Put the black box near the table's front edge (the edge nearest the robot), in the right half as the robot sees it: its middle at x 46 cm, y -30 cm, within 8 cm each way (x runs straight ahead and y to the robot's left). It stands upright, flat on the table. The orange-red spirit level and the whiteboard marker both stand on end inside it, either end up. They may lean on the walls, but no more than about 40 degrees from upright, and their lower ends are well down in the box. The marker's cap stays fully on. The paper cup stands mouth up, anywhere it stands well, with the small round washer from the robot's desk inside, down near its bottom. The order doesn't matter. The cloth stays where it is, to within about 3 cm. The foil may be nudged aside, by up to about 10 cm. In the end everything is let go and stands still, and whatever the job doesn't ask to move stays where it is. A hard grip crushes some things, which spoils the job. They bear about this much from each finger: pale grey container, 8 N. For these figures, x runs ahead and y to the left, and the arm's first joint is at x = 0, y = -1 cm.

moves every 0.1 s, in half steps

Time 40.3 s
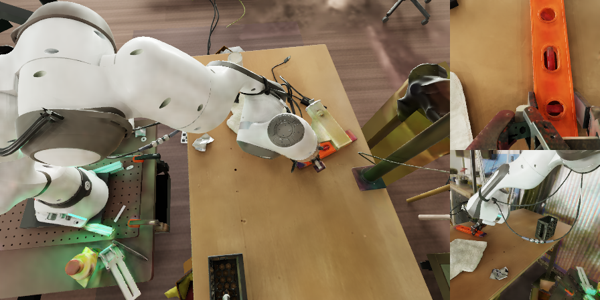C564 R575682336547585524544501410043e454564307

R494502500
R494502500
R494502500
R494502500
R494502500
R494502500
R493486499
R493468499
R476420482494492511490
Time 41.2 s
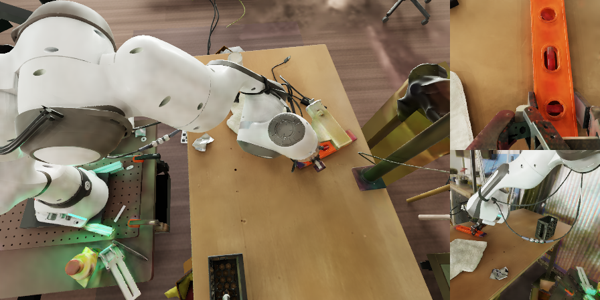C564 R575681336546585525545502411043e453563308

R462372464489486523490
R442334439479476532490
R427314418472470539490
R408320402466468542490
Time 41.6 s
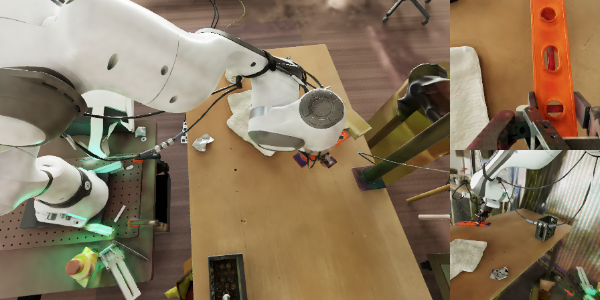C564 R567662329526594522557503418043e444554309

R403336394460466542490
R401356389456464541490
R406370388453462541490
R407378386450460538490
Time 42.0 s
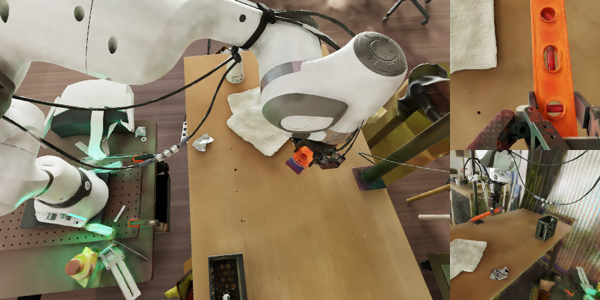C564 R551640314500600504570503429043e434546308

R411380382449458537490
R411382379445456535490
R410382378442454532490
R407384375439452529490
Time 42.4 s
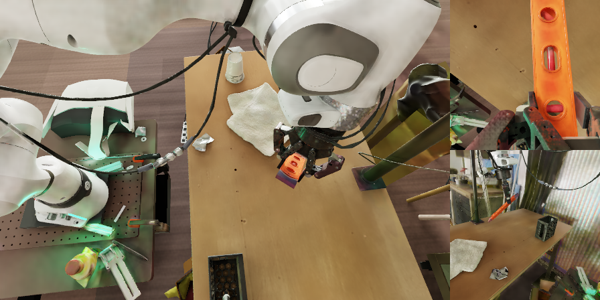C564 R537623297482595476583501444043e430544309

R404386372438450528490
R400390371433448527490
R390398369431446524490
R386412371426444519490
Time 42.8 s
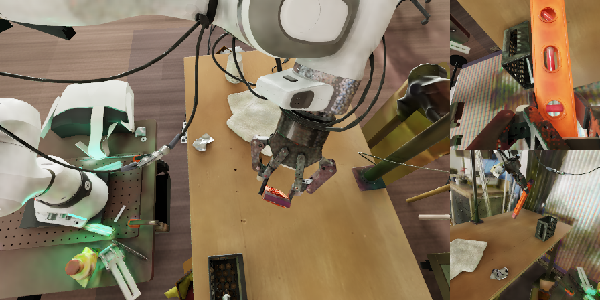C564 R524607278478578441593499464043e421539309

R382422375425442518490
R386448388424440514490
R396472401424438511490
R423508430435442505490
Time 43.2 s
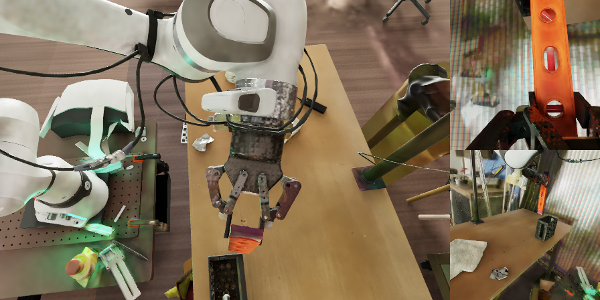C564 R509598260488547413599500486043e404534307

R445534456446446500490
R469534483466458497490
R487522499483470497490
R501504507493478496490
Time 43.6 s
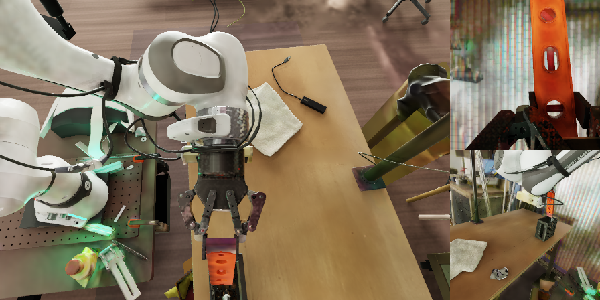C564 R502603255499530405600500499043e395533305

R511492509499482496490
R514490509499484496490
R513492507499484496490
R508496506499488499490
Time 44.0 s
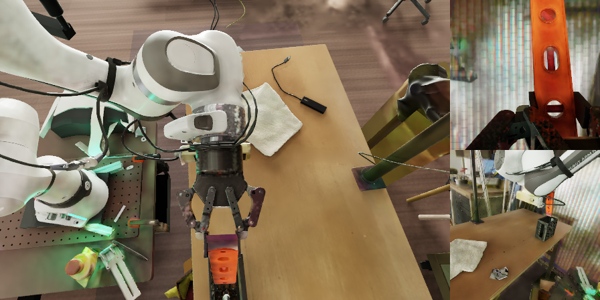C564 R503602256504530405600499504043e393533305

R504498501499492499490
hold
hold
hold
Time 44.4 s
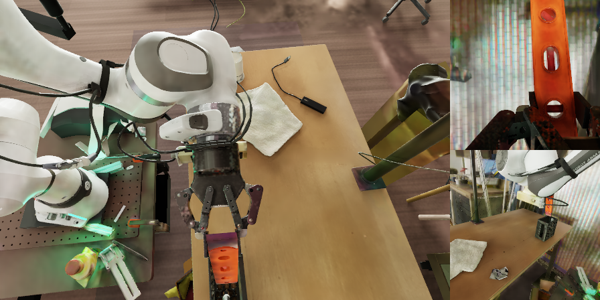C564 R503602257507529405600498507043e391533305

hold
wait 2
R503516500
R503530500
R503566500
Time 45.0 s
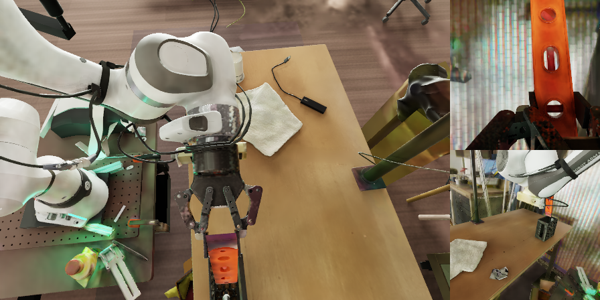C564 R503604257507530405600498507043e392533305

R503596500
R504620499
R506632497
R506636497
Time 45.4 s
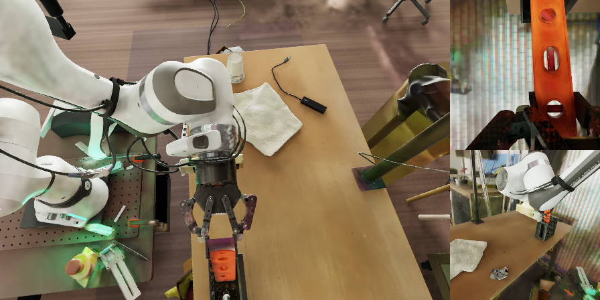C564 R502620257508530405600498508043e399533306

R507636496
R507618496
R507600496
R507570496
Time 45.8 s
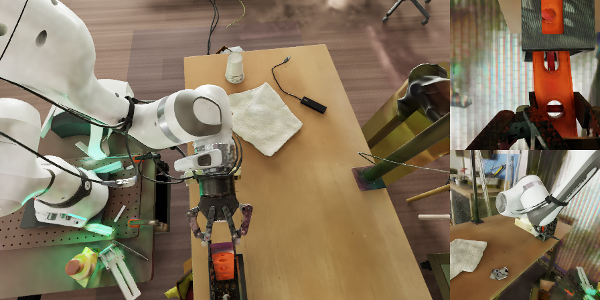C564 R502637257508530405600499508043e410535308

R507546496
R510522496
R510508496
R510506496500502497517
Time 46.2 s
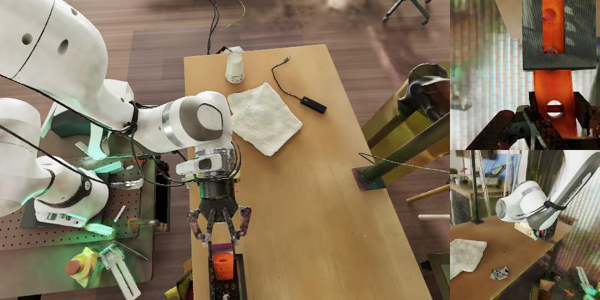C564 R502641257508530405600499508043e414536309

R510506496500502497517
R510506496500502497517
R509506494501502499511
R509506494
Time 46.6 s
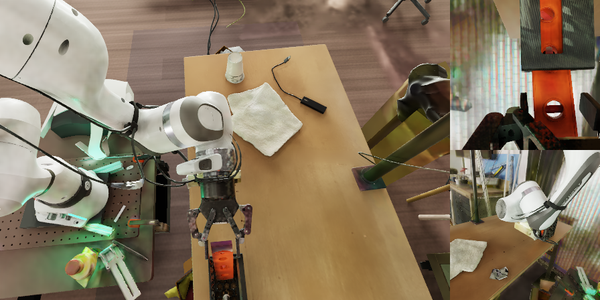C564 R503641257508530405600498508060e414536309

R507504496
R504504499
hold
hold
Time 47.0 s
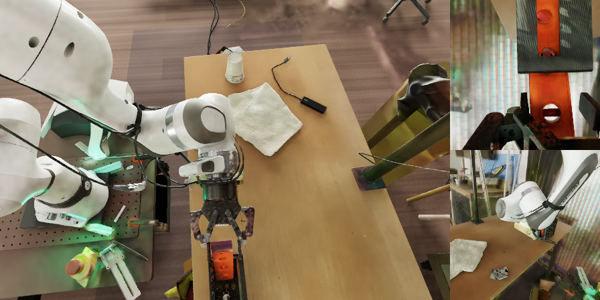C564 R504642256507530405600498507059e415537309

hold
hold
R497498503
R497498503
R497498503
R497498503
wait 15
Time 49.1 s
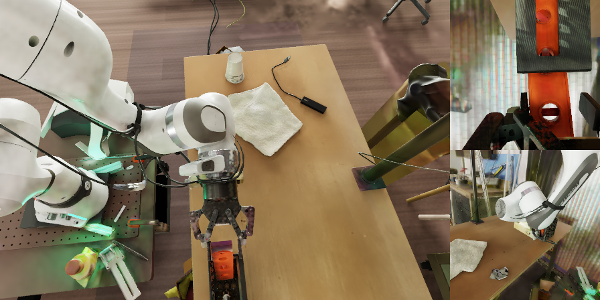C564 R504641256507530405600498507059e415537309

hold
hold
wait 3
R500498520
R498496541
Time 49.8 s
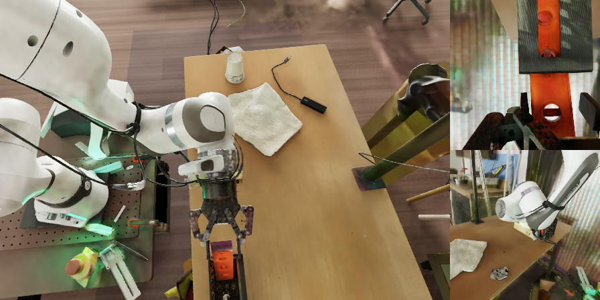C564 R503642257507531405600498507059e414537309

R497490582507496501500
R498482615516492501500
R505478647538482507500
R512476668559474512500
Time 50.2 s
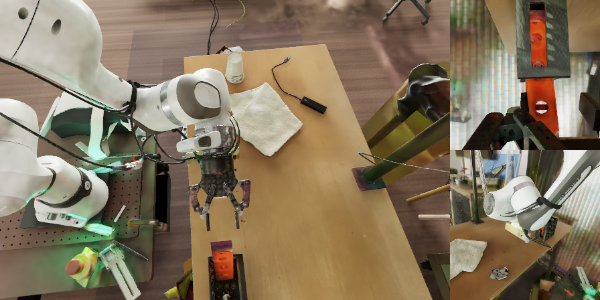C564 R503642275510542410599498511059e409535310

R522480678573468514529
R526480683578466516529
R529488683576466520526
R532496685572466522518
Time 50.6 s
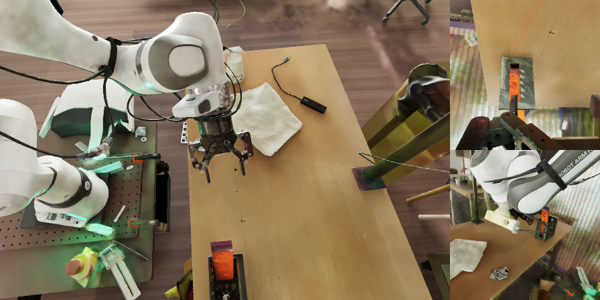C564 R505641303518575436597499525083e396533308

R537506688568466526509
R542512687566466527500
R546516685565468531500
R549520685563468533500
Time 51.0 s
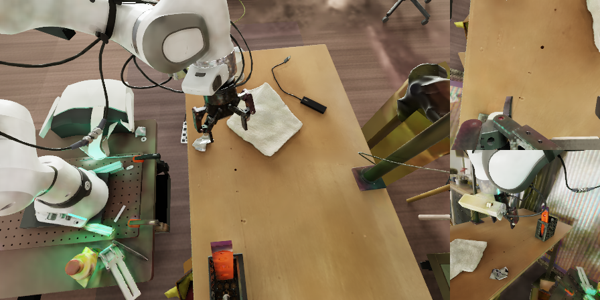C564 R507640333514595471591499541088e396533308

R554526688561470536500
R559532690558470538500
R560538691556468543500
R559542693555468544500
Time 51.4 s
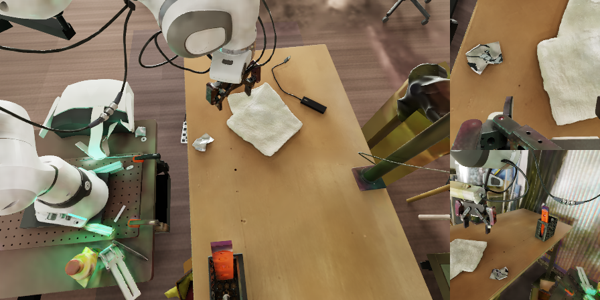C564 R510642361499600506584498554088e407535313

R553544693555468550500
R550544695554466554500
R547546698555464558500
R550548698555464561500
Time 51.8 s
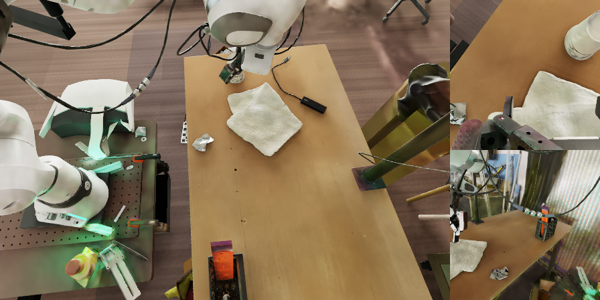C564 R512644390472591531574500567088e427545323

R547554690556464565500
R547558673552466567500
R546554623542474554500
R553544594538478544500
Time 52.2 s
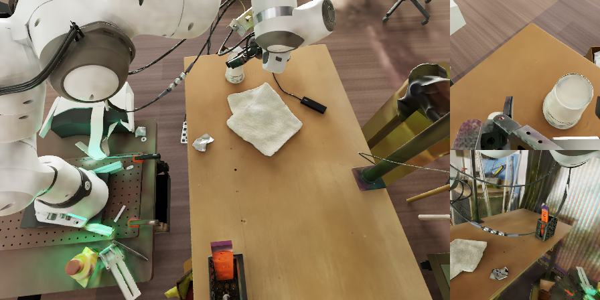C564 R512651414442569543562504578088e450566331

R551526574535482538500
R538516541524486530500
R532520519514494520500
R530522502504500513500
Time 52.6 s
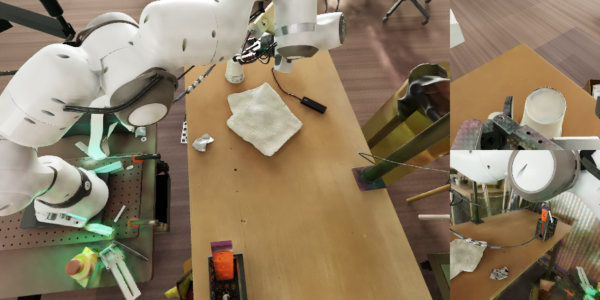C564 R515653422432557545555500583088e460586335

R523514492501502510500
R517510489499504510500
R513510487497504508500
R514514489499504507500
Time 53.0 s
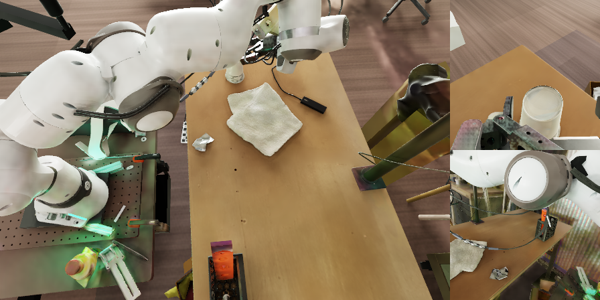C564 R516653422430555546555501583088e462591335

R511514492
R509510494
R504504499
hold
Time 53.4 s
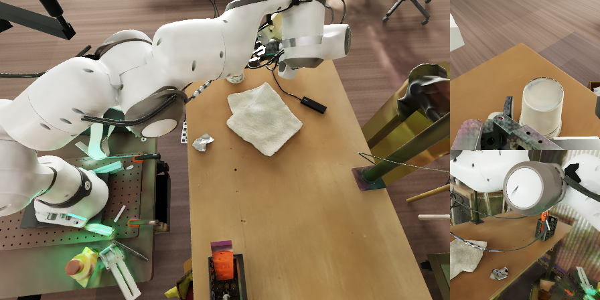C564 R518655421430553547557502582088e463595334

R499496501
R497498500
hold
R496502499
R496502499
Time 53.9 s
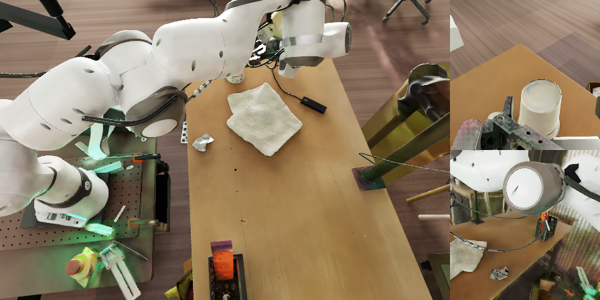C564 R518654421430553547557502582088e463595335

R497502497
hold
hold
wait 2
R494500500499504499500
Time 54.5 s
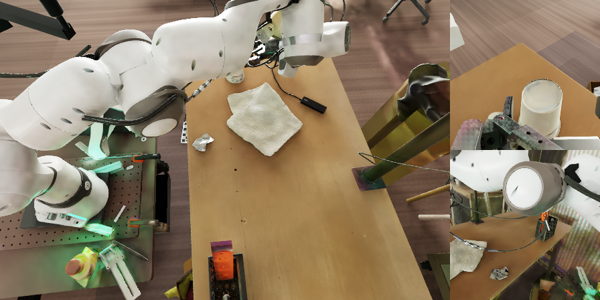C564 R518654421430554547556502583088e463594335

R490502501499506499500
R486504506500510500500
R483504508500512500500
R482504510503514500500
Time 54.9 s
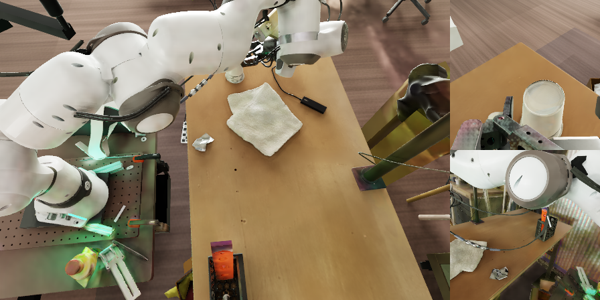C564 R516655422431555547558504581088e462590334

R482502510503514500500
R480500511504516501500
R482500510506516500500
R482500510506516500500
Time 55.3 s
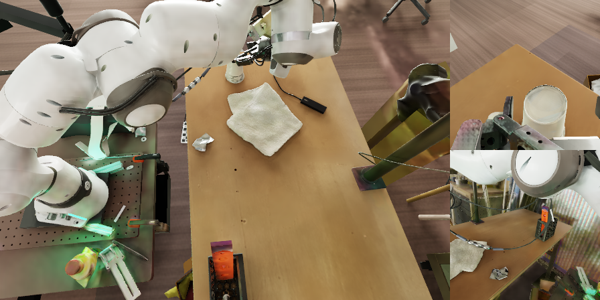C564 R514655423434556550563505578088e460583333

R482500510506516500500
R482500510507516499500
R482500510508516500500
R480500511507516499500
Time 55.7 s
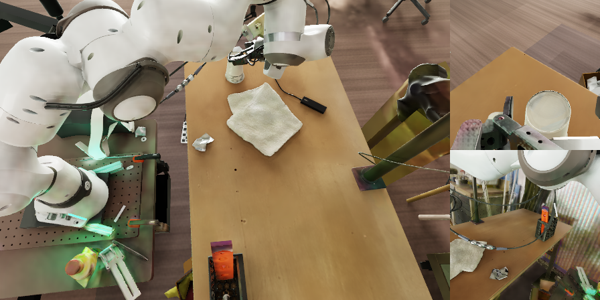C564 R512656424436556554567505574088e457577332

R482500510507516499500
R483504508507514499500
R484506510507514499500
R487506510507512499500
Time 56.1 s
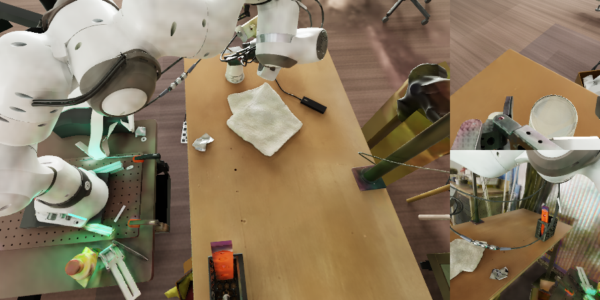C564 R510657425439556557570505571088e455573332

R491510508507510499500
R494512508507508499500
R497512508507508499500
R500514508507506499472
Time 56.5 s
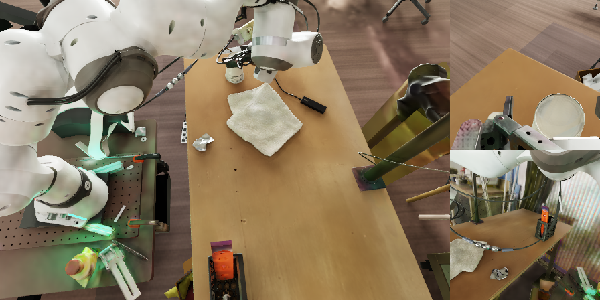C564 R508659425440556557572505570087e454572331

R501516510507506499472
R504514510507506499475
R506516511507506499484
R506518511507506499493
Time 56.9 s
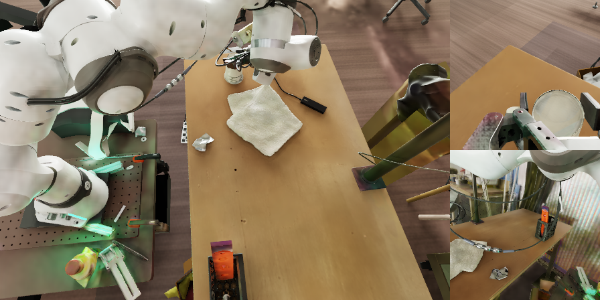C564 R508661424440556558572505569060e454572331

R506516514508506500500
R506518514508504500500
R507520516510504499500
R510520516510504499500
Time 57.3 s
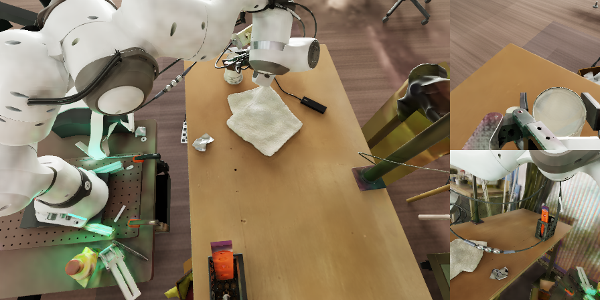C564 R508663424440556558572505569060e454572331

R510522516508506500500
R510522516508506500500
R508522517507506499500
R508522517507504499500
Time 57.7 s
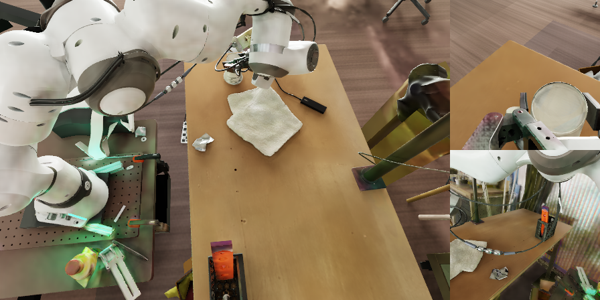C564 R508665424440556558572505569060e455573332

R508522517507504499500
R510524518507504499500
R510524518507504499500
R510526518507504499500
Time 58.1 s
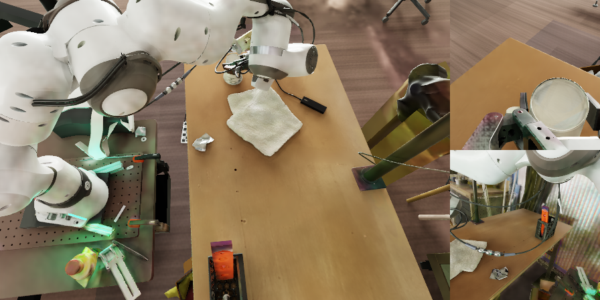C564 R507667423440556558572505569060e455573332

R510524518507504499500
R510524518508504497500
R511524520508504497500
R511524520507504499500
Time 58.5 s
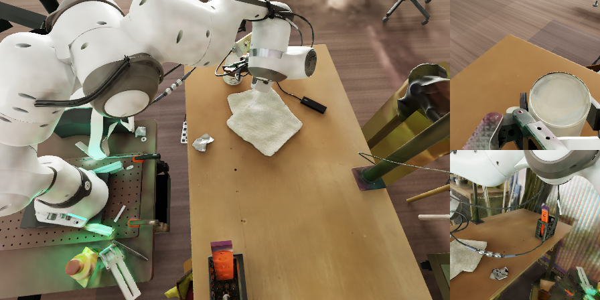C564 R507669423440556558572505569060e456574332

R510524518507504499500
R511524520507504499500
R511526520507504499500
R511528520507504499500
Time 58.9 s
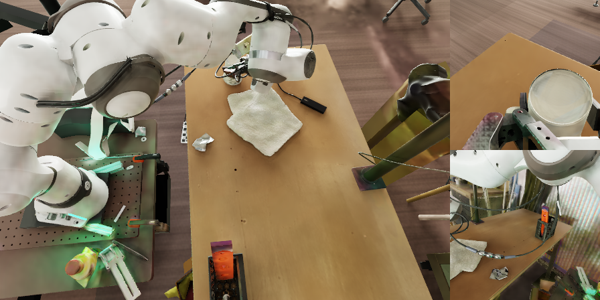C564 R507670423440556558572505569060e456575332

R511530520507504499500
R511534520507504499500
R511538520507504499500
R511540520507504499500
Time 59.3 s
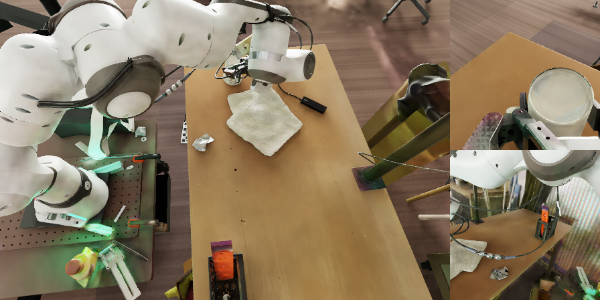C564 R507671423440555558572505569061e456575332

R513544518507506499500
R513546518506506497500
R513550518506506497500
R513552518506504497500
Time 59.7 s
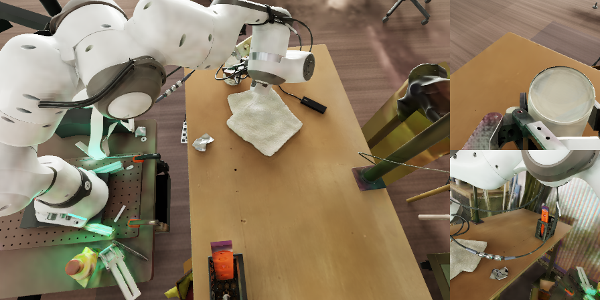C564 R507671424440555559572504569061e456575332

R500500500500500500500
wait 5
R499488501
R499474501
R497438480494504494500
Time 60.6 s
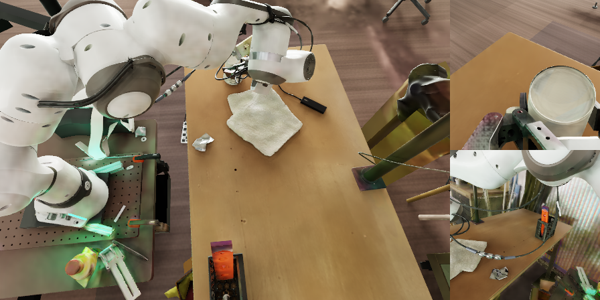C564 R507670423440555559572504569061e455574332

R497404460487508487500
R493398405470516473500
R486406359456522462500
R481434322446528455500
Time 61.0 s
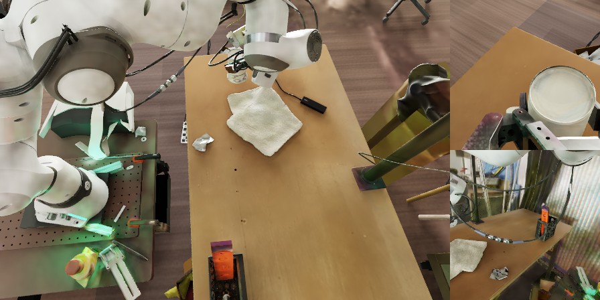C564 R510657411451569553576504564061e445560328

R470456305444530455500
R463482298442530456500
R461500299444530457500
R464516302442530459500
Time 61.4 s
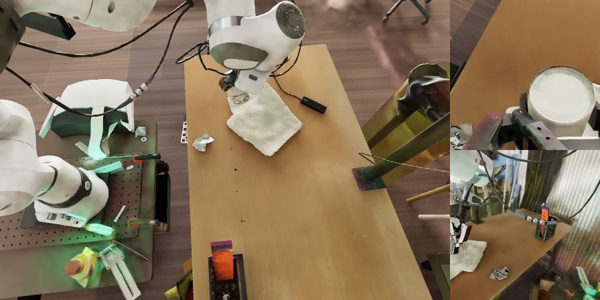C564 R509653380475591533586505551061e425542320

R467522308442530462500
R470532313441528463500
R475538319441528466500
R480556332442528467500
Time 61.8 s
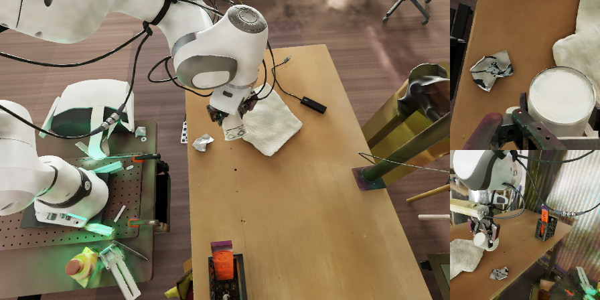C564 R506658349494600503593505536061e411536314

R485570340442526470500
R489582381455520477500
R495590418468514481500
R503564463484508487500
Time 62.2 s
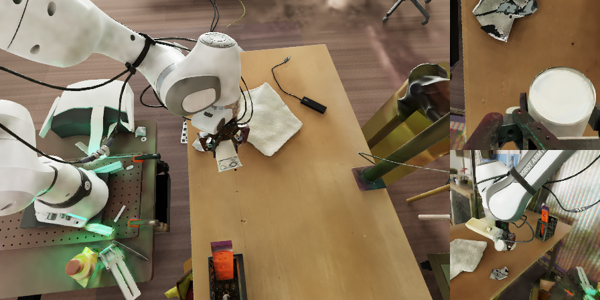C564 R503669329503598478597502525061e410535312

R510542490494504491500
R517520506
R520508509
R520504509
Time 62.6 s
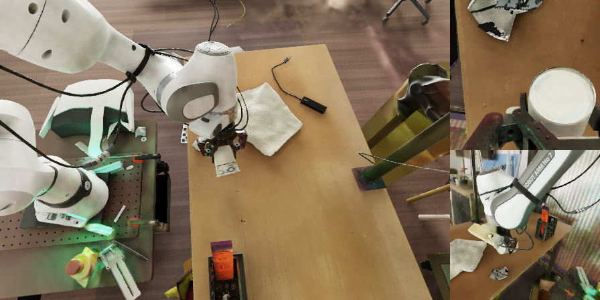C564 R502672328504597476597501523061e412536312

R520504509
R516506507
R511506506
R508504506
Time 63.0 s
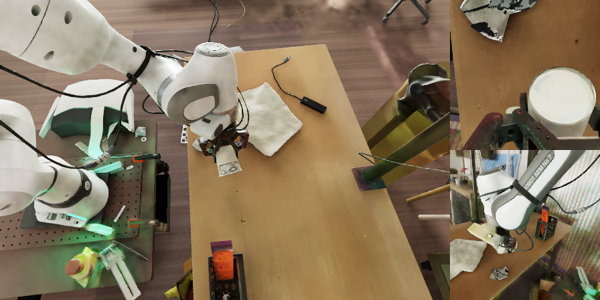C564 R504672328506597477597500524061e412536313

R506502506
R504500504
hold
hold
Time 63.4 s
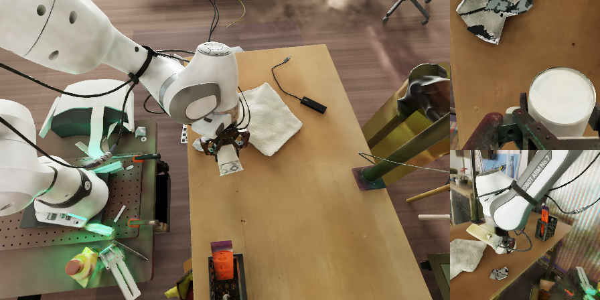C564 R505673329506597477597500524061e413536313

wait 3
R497500497506500503500
R499502496513500504500
R497506497525500509500
R497508500535498510500
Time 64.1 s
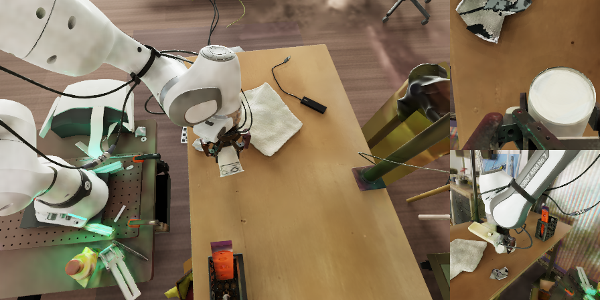C564 R505673329504598482597500523061e413536312

R496508504542496511500
R494506508547496510500
R491506511547496510500
R490504513545498509500
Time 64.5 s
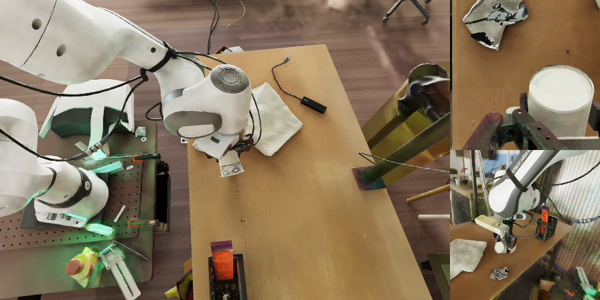C564 R505673330498600504597501523061e414536311

R490504516545498509500
R489504517544496510500
R487504518545496512500
R491500520544496513500
